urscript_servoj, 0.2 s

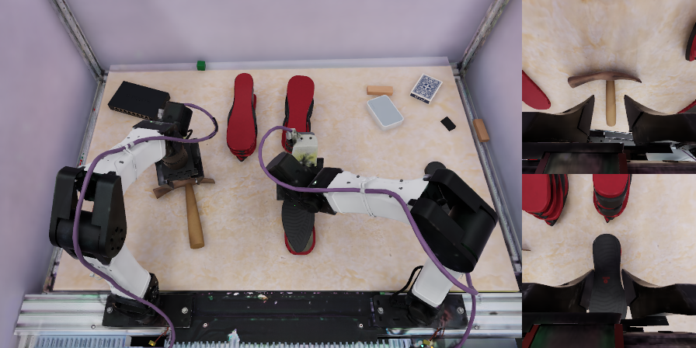R joints 53 98 58 -17 34 42, 293 -42 70, 70 3 -71, 2 -100 -3, 58. L joints -13 96 64 -44 -7 -24, 311 246 65, 25 6 -97, 21 -98 -1, 61. Camera -165 15 956, 49 3 -87, 1 -100 -3
servoj([0.9230, 1.7070, 1.0189, -0.3022, 0.5887, 0.7342]) # right
rq_move(87) # right
servoj([-0.2184, 1.6756, 1.1174, -0.7623, -0.1178, -0.4142]) # left
rq_move(77) # left

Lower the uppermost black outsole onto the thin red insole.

servoj([0.9215, 1.7044, 1.0187, -0.2992, 0.6290, 0.7353]) # right
rq_move(168) # right
rq_move(80) # left
